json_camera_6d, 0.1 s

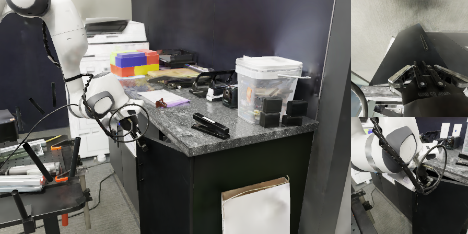R -128 122 1290, 40 80 45, -42 -28 87, 18. Camera 579, 0 -94 -34
{"arm": {"position": [-0.128, 0.122, 1.290], "rotation": [-0.817, 0.530, -0.225, -0.418, -0.277, 0.865], "gripper": 0.018}}

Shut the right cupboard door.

{"arm": {"position": [-0.105, 0.121, 1.314], "rotation": [-0.784, 0.596, -0.172, -0.408, -0.287, 0.866], "gripper": 0.018}}
